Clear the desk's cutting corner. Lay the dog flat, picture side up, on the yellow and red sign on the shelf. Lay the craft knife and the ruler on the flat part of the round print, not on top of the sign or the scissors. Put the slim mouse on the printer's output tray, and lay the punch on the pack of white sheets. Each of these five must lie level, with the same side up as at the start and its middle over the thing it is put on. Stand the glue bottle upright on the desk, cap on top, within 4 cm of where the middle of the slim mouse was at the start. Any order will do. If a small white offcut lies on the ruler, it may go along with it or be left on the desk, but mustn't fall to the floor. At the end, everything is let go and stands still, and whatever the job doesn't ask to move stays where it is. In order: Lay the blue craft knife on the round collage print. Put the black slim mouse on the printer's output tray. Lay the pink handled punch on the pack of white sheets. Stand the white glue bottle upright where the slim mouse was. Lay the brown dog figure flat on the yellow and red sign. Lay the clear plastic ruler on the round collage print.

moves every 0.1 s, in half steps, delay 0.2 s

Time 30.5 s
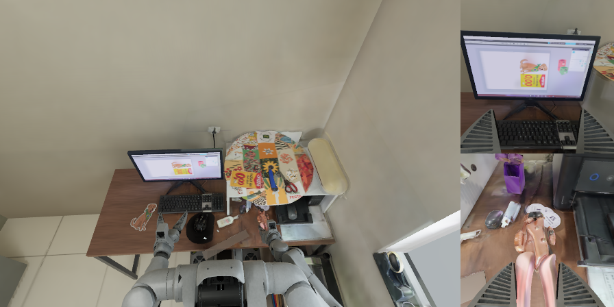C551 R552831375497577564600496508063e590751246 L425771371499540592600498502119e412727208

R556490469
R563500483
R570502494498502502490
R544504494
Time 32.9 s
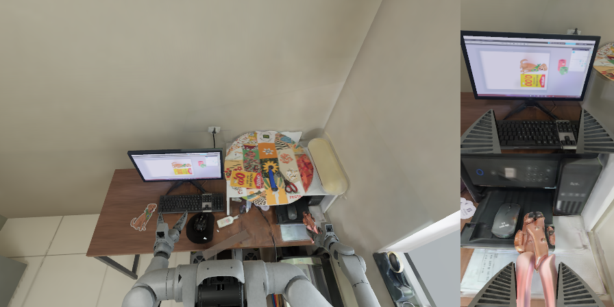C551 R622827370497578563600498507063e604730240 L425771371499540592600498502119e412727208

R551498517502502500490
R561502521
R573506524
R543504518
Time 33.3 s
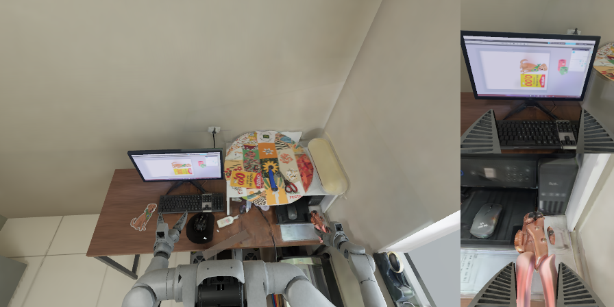C551 R636827372498578563600498506063e607730245 L425771371499540592600498502119e412727208

R520520533
R508540546
R511538555
R510512545
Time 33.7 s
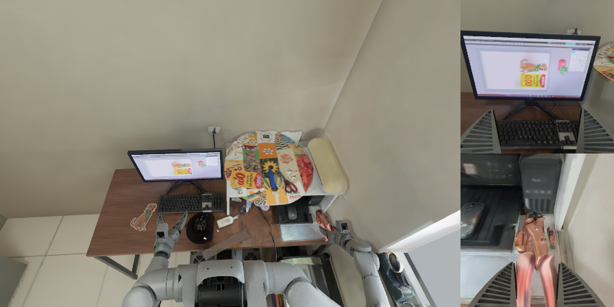C551 R641832375498578562600498506063e609733251 L425771371499540592600498502119e412727208

R504510536
R498520530
R499522528
R503512528
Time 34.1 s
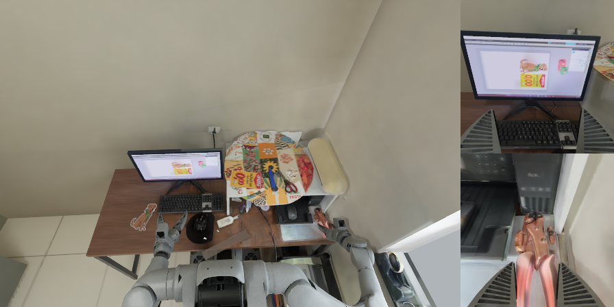C551 R642839381498578562600498506063e609737259 L425771371499540592600498502119e412727208

R503504520
R501504514
R499510510
R502512508
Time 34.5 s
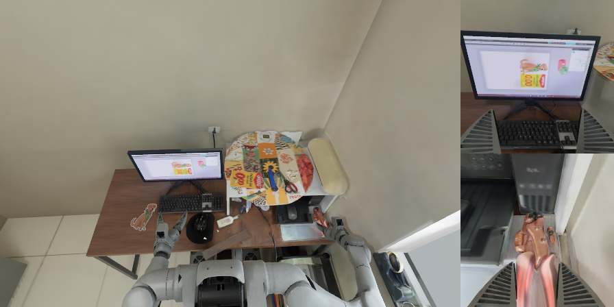C551 R642842384498578563600498506063e608739262 L425771371499540592600498502119e412727208

R502508508
R500508508
R498508506
R498508506
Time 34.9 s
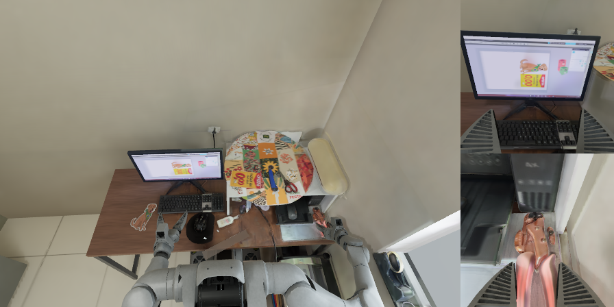C551 R643844384498578563600497506063e608741263 L425771371499540592600498502119e412727208

R498506506
R498502506502500500515
R498498504502500500515
R498500502500500500513
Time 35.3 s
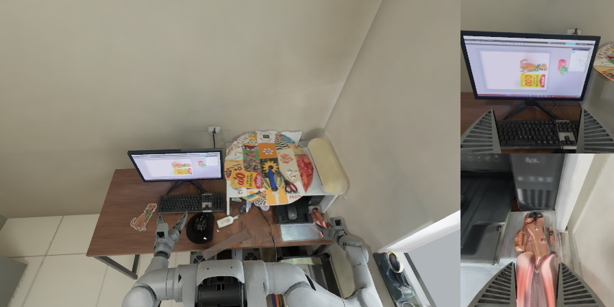C551 R643846385498578563600497506063e607742264 L425771371499540592600498502119e412727208

hold
hold
hold
hold
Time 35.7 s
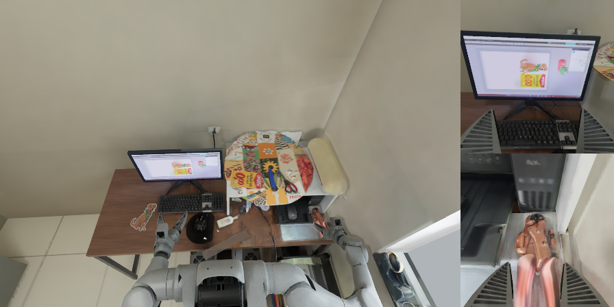C551 R642845385498577563600497506076e607741263 L425771371499540592600498502119e412727208

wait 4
R497474484500498500500
R492448470500496498500
R464462454496484494491
R441488447493476490491
R446494459495478490495
R444492465497478490492
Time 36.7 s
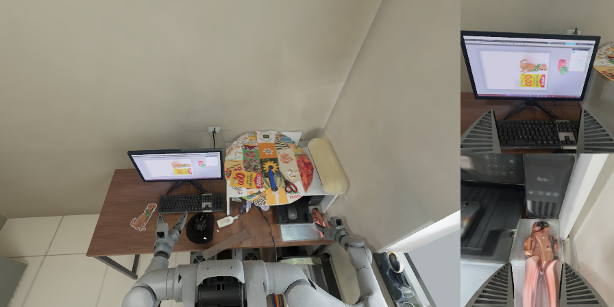C551 R637837380496578563599493515066e609735257 L425771371499540592600498502119e412727208

R438492465497474488491
R443494471499476490495
R443494471499476490491
R437490471497474488491
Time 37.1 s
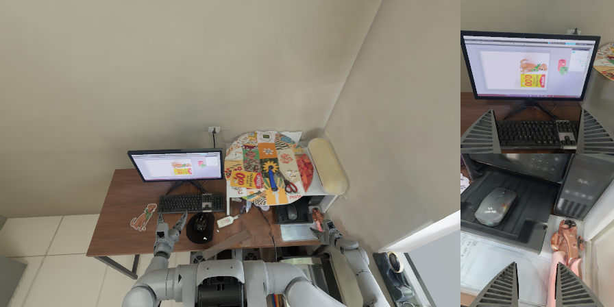C551 R627835375493580560595486529058e610730251 L425771371499540592600498502119e412727208

R443490473497478490500
R441494475497478490492
R435496477497474488491
R443496481497476490495e495498488
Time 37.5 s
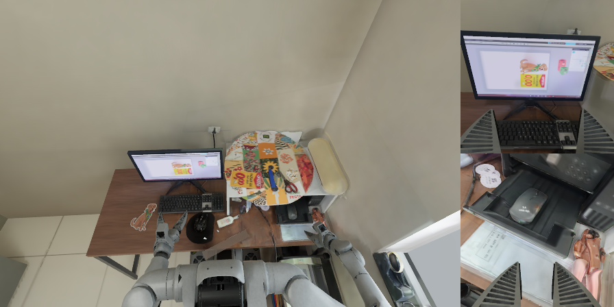C551 R615833370489581557586479546045e611724247 L425771371499540592600498502119e412727208

R441498485497476490491e494506492
R432494492497476490491
R434496495496478492500
R434500495497476490500
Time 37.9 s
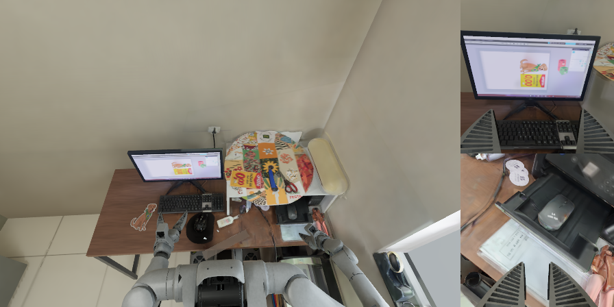C551 R605832368487583554576473559032e611723246 L425771371499540592600498502119e412727208

R430502500497474488500e505506516
R430504498497476490500e501514516
R433496513499478490500
R427498516499476490500
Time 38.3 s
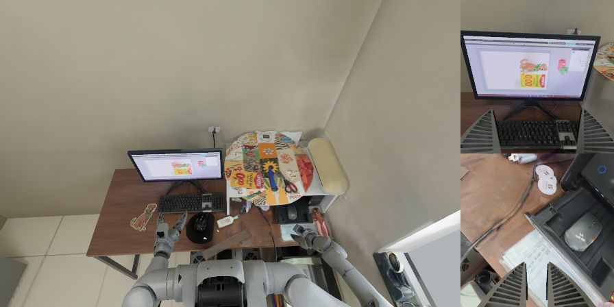C551 R592833367485585550563470571030e613722249 L425771371499540592600498502119e412727208

R427500518499476490500
R429500522499476488500
R428500528499474488500
R426500532499474488500e514508581
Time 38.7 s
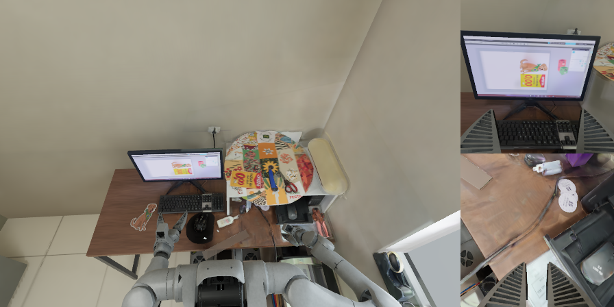C551 R578834369484587546549467581030e615723257 L425771371499540592600498502119e412727208

R455496524500484492500e503516548
R456486538502484494500
R440498529498480492500
R432494540501476488500
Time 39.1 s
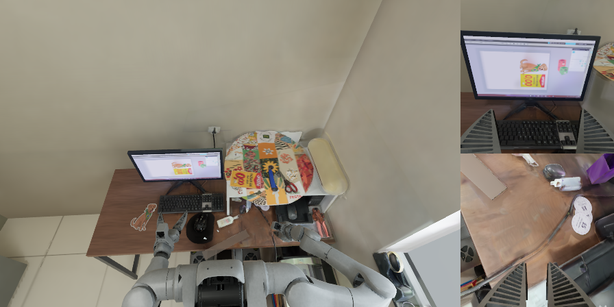C551 R566835372483589542535466587030e617723271 L425771371499540592600498502119e412727208

R461480550507484490500e495524558
R453472566509482490500e480566539
R431480558504480492500
R416474568504478492500
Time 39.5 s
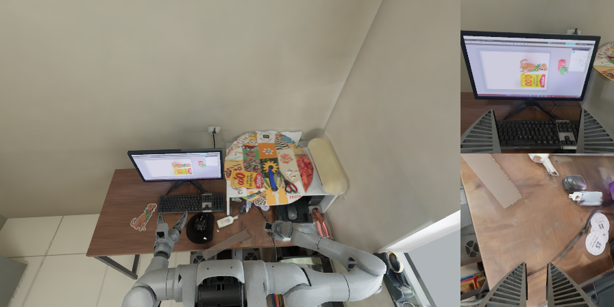C551 R556839372485592536519467593030e617726285 L425771371499540592600498502119e412727208

R438468567508486496500
R439472557506486498500
R436496533500480492500e457554548
R424494542500478492500e449556561
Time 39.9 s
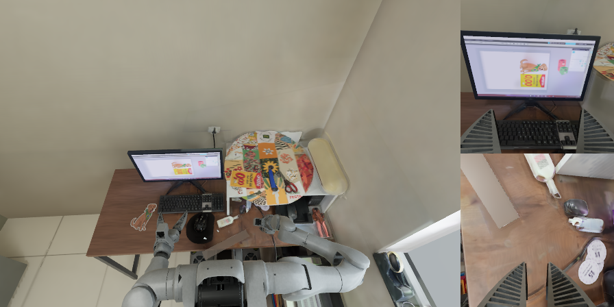C551 R545837380485593535507466594030e611738293 L425771371499540592600498502119e412727208

R444490533500488496500
R446490535500488496500
R438500529498482492500
R424496536500478492500
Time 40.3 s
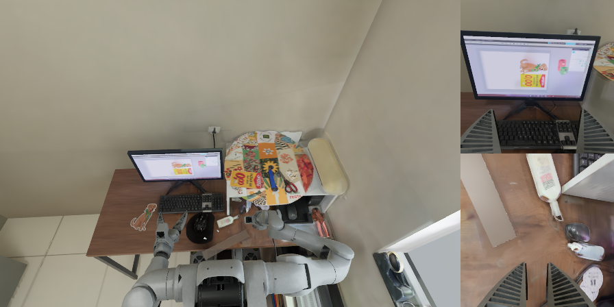C551 R534838384486594532493467594030e604746302 L425771371499540592600498502119e412727208

R446490533502484496500
R450492527500484496500
R451502519498484492500
R447498521500484494500e467494560
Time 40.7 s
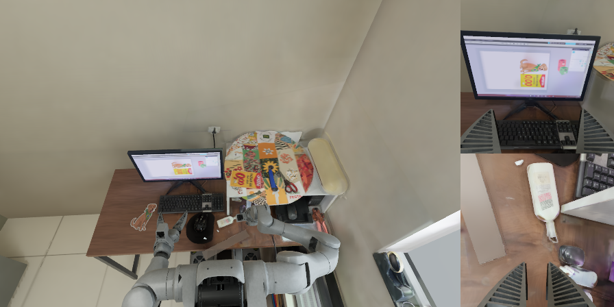C551 R524839389488595530481468593030e596750312 L425771371499540592600498502119e412727208

R455496520500488496500e477486555
R473488527502492498500
R477492519500494498500
R480502505498494498500
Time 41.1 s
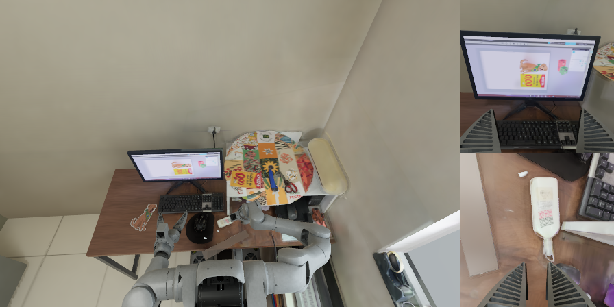C551 R515839393489595529470469590030e590749322 L425771371499540592600498502119e412727208

R480500505498494498500
R484500503500494498500e492482530
R486500503500494498500e496478532
R489490515
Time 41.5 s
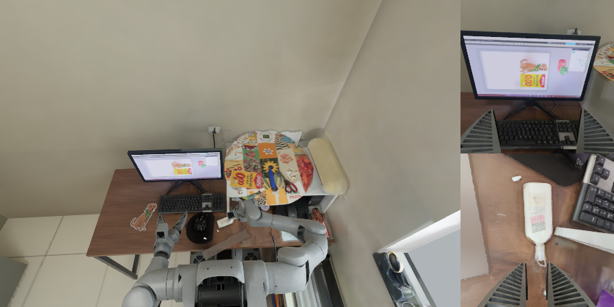C551 R512840393490596527467471590030e588749325 L425771371499540592600498502119e412727208

R487494513500496498500
R488502503
R490500499
R494502496e501488514
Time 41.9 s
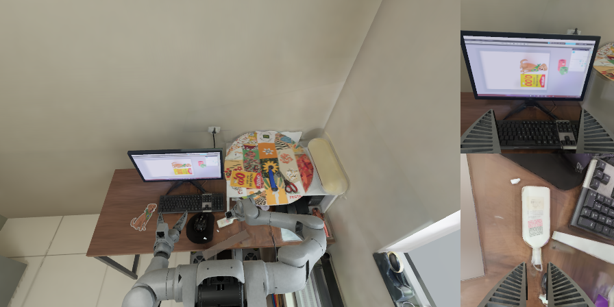C551 R510839395490596527464471589030e587746329 L425771371499540592600498502119e412727208

R498502494e503488512
R500494508
R500496504
hold
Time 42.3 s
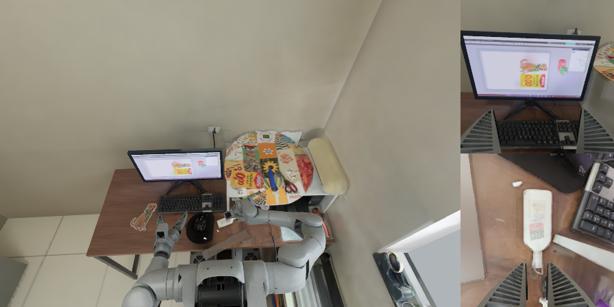C551 R509840394490596526463472589030e586745331 L425771371499540592600498502119e412727208

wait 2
R496524504
R493548510
R490558505
R490554503
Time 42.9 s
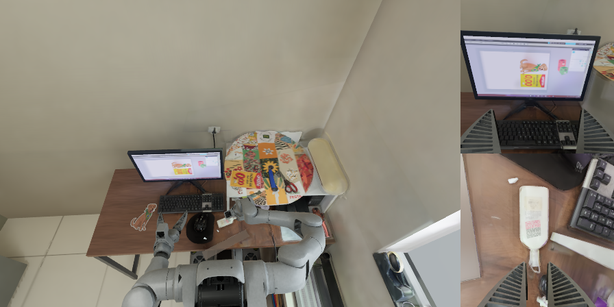C551 R509842396491596527464471589030e585746331 L425771371499540592600498502119e412727208

R492534500
R492514496498500500476
R494504496500500500476
R496502496500500500487
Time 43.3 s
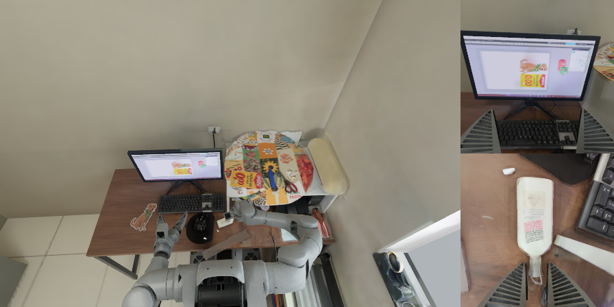C551 R508850398491596527464472589025e582749330 L425771371499540592600498502119e412727208

R498502496500500500487
R498502496500498500487
R501484486
R503466476
R507460474
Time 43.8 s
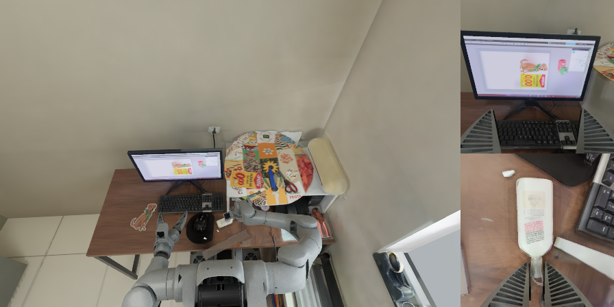C551 R508849397491596527463472589020e582749330 L425771371499540592600498502119e412727208

R509462480
R507478490
R506490500e508486508
R504498502e504490508
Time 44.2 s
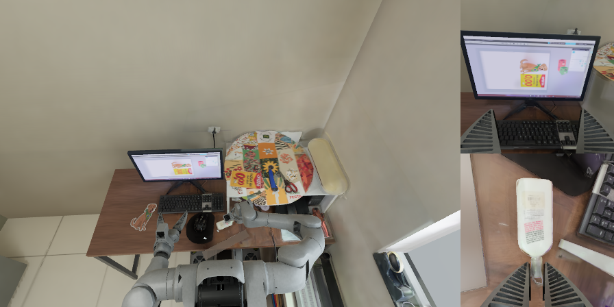C551 R508843392490596527463472589020e586747330 L425771371499540592600498502119e412727208

R502494508
R502496506
R502498504
hold
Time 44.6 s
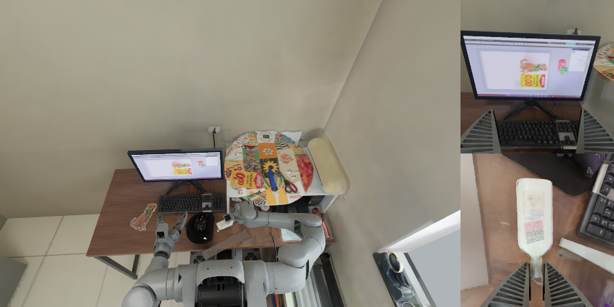C551 R508842392491596527463472589020e586745331 L425771371499540592600498502119e412727208

hold
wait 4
R522476497508494496490
R542450494516488493490
R562426495523482489490
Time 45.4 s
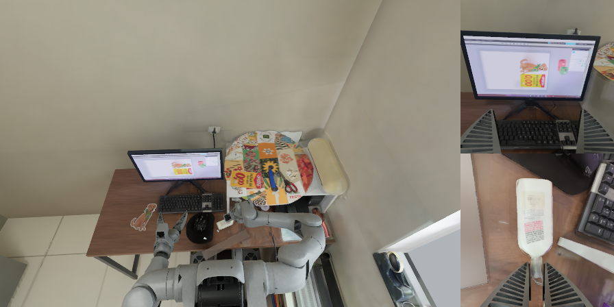C551 R510841392491595529461470587020e589743330 L425771371499540592600498502119e412727208

R572416498527480487490
R574412498529480485490
R572416498529480485490
R562426499529480487490
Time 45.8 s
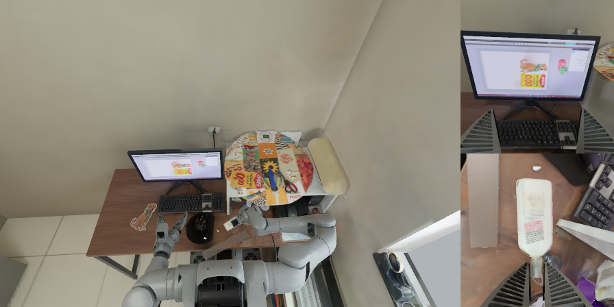C551 R522826390494589544446460574020e602734323 L425771371499540592600498502119e412727208

R556436497529478487490
R546450492527478485490
R540458492527480485490e536460432
R529472489527478485490e527470435
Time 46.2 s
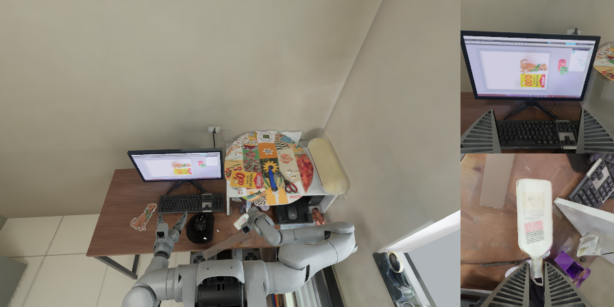C551 R533812391493578562432451555020e613725311 L425771371499540592600498502119e412727208

R520470503529478487490
R512490495527478485490
R509506488525478485490
R501520488525478485490
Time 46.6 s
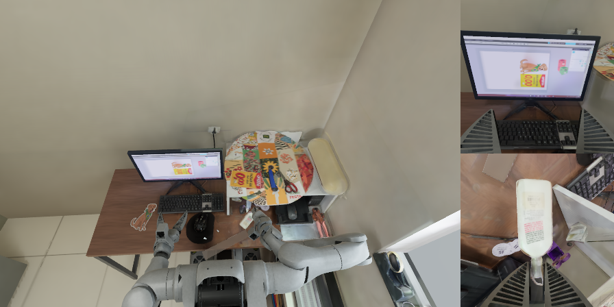C551 R537806391490566574422448535019e617720300 L425771371499540592600498502119e412727208

R497524490525478485490
R489526489525478485490
R486524491527478485490
R485526489527478485490
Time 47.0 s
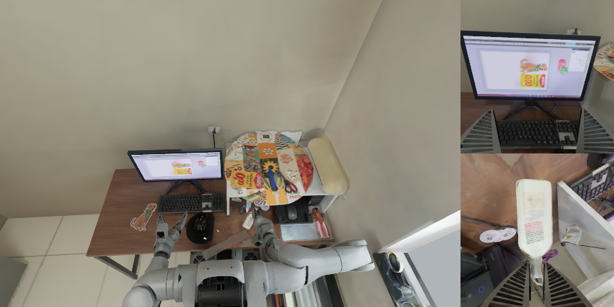C551 R536807391484552584413452512019e617722295 L425771371499540592600498502119e412727208

R485526489525478487490
R484524491525478487490
R484522493527478487490e483536515
R484520495529478487490e479540515
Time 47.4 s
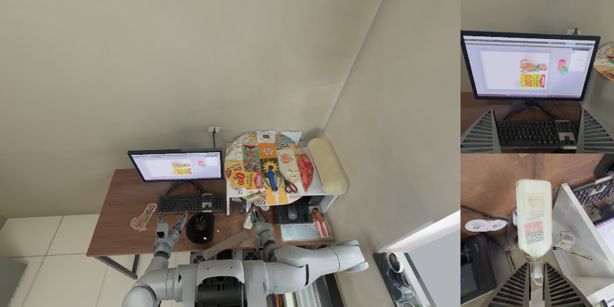C551 R534810391473535590408463487019e615728297 L425771371499540592600498502119e412727208

R482518495529478487490
R484520493527478485490
R484522493527478485490
R484520495529478487490
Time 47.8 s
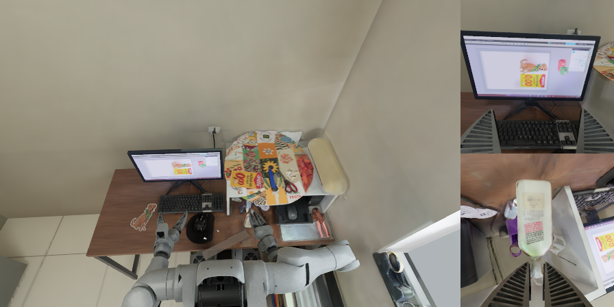C551 R531812391463521591409475468019e612735299 L425771371499540592600498502119e412727208

R482520493527478487490
R482520491525480489490e473546481
R484516493523482489490e471544478
R491528482510488493490
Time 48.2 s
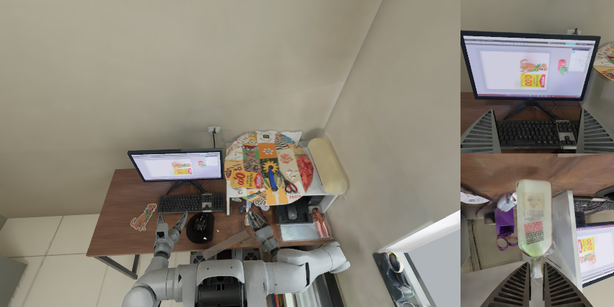C551 R528814392451506587413492451019e607743299 L425771371499540592600498502119e412727208

R495522488504494498490
R494512496
R496512498502498500490
R496512498e489516481
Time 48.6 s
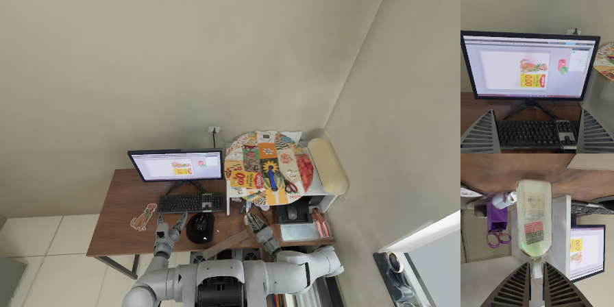C551 R527817390445502583417500445019e602749296 L425771371499540592600498502119e412727208

R496510498502498498490e489516477
R499518488500498498530
R500514492498500498529
R498502498500500500522
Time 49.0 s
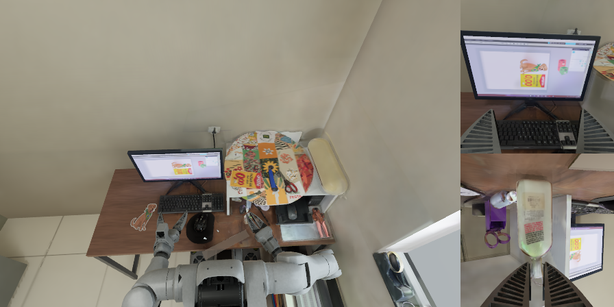C551 R526819390443500582418501443022e601751295 L425771371499540592600498502119e412727208

hold
hold
hold
hold
